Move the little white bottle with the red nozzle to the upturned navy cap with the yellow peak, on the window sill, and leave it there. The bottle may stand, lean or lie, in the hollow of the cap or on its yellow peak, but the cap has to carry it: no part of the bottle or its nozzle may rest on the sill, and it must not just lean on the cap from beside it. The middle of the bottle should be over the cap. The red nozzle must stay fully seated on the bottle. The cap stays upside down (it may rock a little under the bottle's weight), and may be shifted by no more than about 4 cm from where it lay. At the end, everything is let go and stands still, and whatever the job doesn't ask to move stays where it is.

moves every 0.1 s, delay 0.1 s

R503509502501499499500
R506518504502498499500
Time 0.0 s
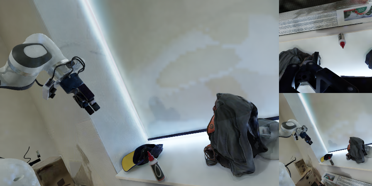C502 R452509418521598506447507584087e375453311

R510531507504495498500
R512542509505492497500
R511539508505492497500
R511541508506490496500
R511541509507488496500
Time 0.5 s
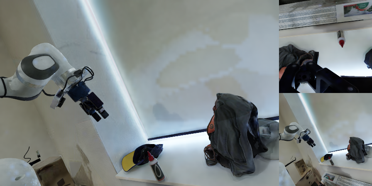C502 R456518420524597510443506582087e376452311

R512545510509487495500
R509535506507490497500
R509536506507489497500
R510536509508488496500
R512542511510486495500
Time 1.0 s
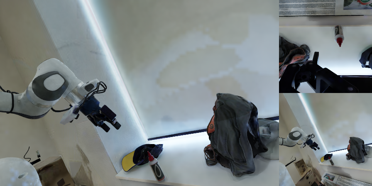C502 R460534423528593521433503574087e379451311

R509534508507489497500
R509537508507489497500
R510537511507489497500
R512542513508487496500
R509535509506490497500
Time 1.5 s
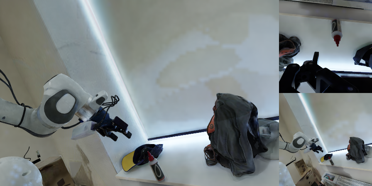C502 R465546427530589535424501565087e386446315

R510538510505491498500
R511537512505492497500
R512535512504492497500
R512535510502494498500
R511531509501496498500
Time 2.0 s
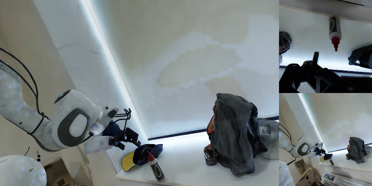C502 R468559431529585544417499556087e402439328

R511525509501497498500
R510519510501497498500
R509514510500497498500
R509511509
R508509509
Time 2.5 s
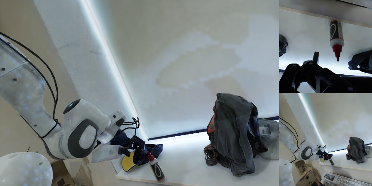C502 R470568432529584546416499554087e415437341

R507508509
R507507508
R506507508
R505505507
R503502506
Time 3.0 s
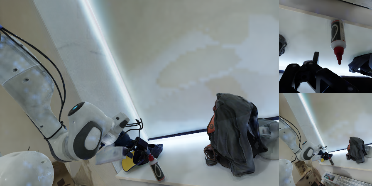C502 R471571434529584545415501553087e418437346

R502500505
R502499504
R502498504
R502498504
R501499503
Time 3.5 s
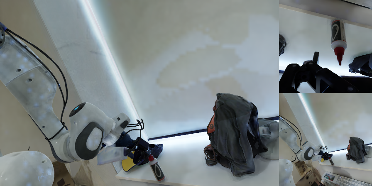C502 R472571435529584546415501553087e419437348

R501500502
hold
hold
hold
hold
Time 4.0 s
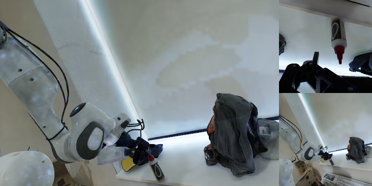C502 R472571435529584546415500553087e420438349

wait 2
R502508505
R505516509
R508525513
R510531515
R511534517
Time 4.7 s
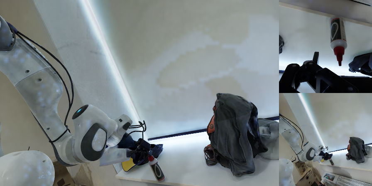C502 R473574437529583547415500553087e423439354

R512534518
R510525514
R510523512
R510520511
R509518510
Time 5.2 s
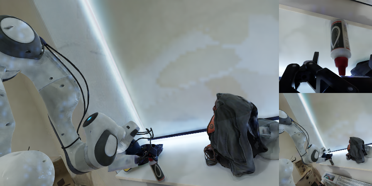C502 R476584442529584546415500553087e429444370

R508513507
R507512506
R506510505
R506509505
R505508505
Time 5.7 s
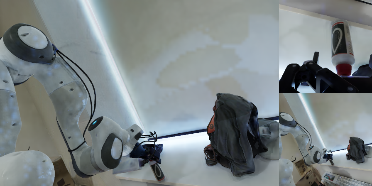C502 R478589445529584546415501553087e432448377

R505508505
R505508505
R504506504
R503505503
R502503502501501501460
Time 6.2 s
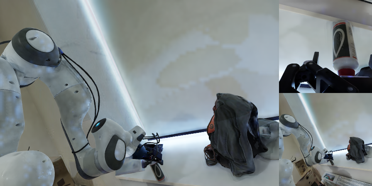C502 R479592446529584546415501553087e433450380

R501501501501501501460
R501500501501500501460
R500499500501500501460
R501499500500500501460
R501499500500500500460
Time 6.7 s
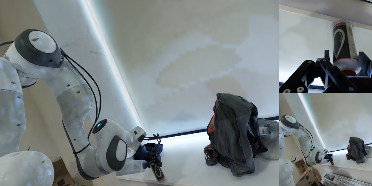C502 R479592447529584546415500553050e434451381

R500499500500500500460
R500500500500500500460
R500500500500500500460
R500500499500500500460
R499500499
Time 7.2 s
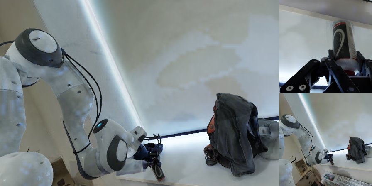C502 R479592447529584546415500553041e434450380

R499500499
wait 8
R500493499
R500486500
R498472505
R495459509499499500490
R489448521499497500490
R483442532499494500490
R479449540499493500490
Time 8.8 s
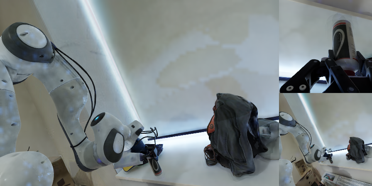C502 R478584451528584547415499552041e431446374

R479458542499492500490
R481469541499493500490
R483480542499493500490
R484486544499492500490
R485489545499492500490
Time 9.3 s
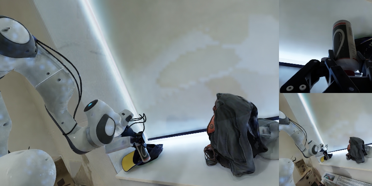C502 R470571466524583550410499544041e424442367

R486493547499492499490
R488497549499493500490
R488500549499493500490
R486503551499492500490
R487505552499493500490
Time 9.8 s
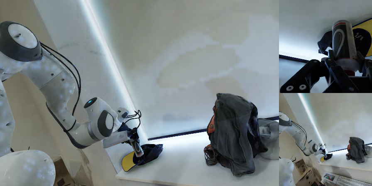C502 R463568481519583553406499534041e425444372

R488506551498493500490
R488508551498494500490
R489509548499494499490
R491508542499495499490
R492509537499496499490
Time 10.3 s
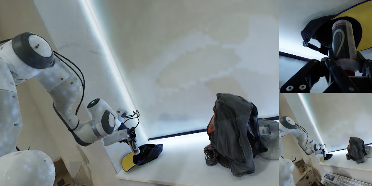C502 R458570496515583554404499527041e427448380

R493508532499497499490
R494506528
R496505523
R498504519
R499503517
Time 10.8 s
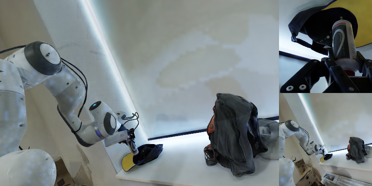C502 R454573506512583555403499523041e427453387

R500503515
R500502514
R500502513
R500502513
R500502511
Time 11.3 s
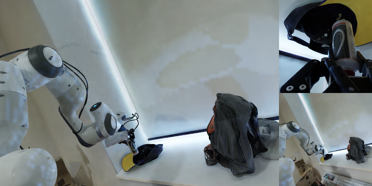C502 R453574509512583555403500522041e426455390

R501501509
R501500507
R502499506
R502499505
R502499505
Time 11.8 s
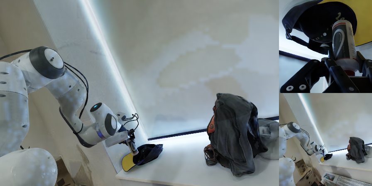C502 R453575510513583554403500523041e426456391

R501499504
R500500503
hold
hold
hold
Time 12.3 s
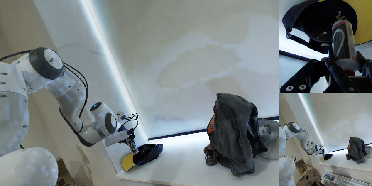C502 R453574512513583553403500524041e425456392

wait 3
R500503507
R500506515
R500514520
R500522523
R500529519
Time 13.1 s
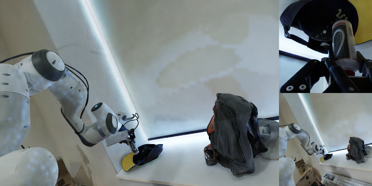C502 R453576514513584553403500524041e426458394

R500531515
R501525511
R501520509
R501515507
R501512505
